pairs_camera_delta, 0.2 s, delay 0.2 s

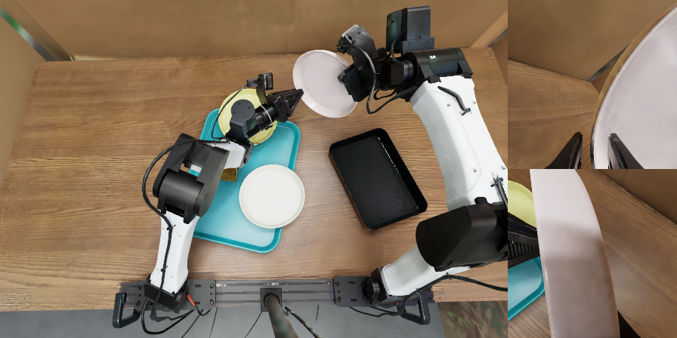R 211 -214 644, -30 -25 92, 79 -61 9, 14. L 117 -207 750, 80 -58 12, 34 28 -90, 18. Camera 788, -2 -33 -94

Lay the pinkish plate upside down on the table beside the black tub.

R: position x=+2 y=-2 z=-3 rotation rx=+0.6 ry=+0.2 rz=+0.0 grip=-14 | L: position x=-1 y=+2 z=-2 grip=+23
